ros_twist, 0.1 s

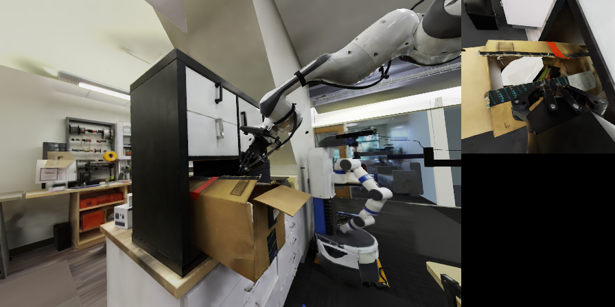R 699 -7 319, 42 44 -80, 90 -30 31, 11. Camera 380 524 370, 57 -82 5, -82 -57 -5

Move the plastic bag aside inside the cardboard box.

twist: {linear: {x: 0.000, y: -0.007, z: -0.008}, angular: {x: 0.13, y: -0.01, z: -0.01}}
gripper: {position: 0.000}
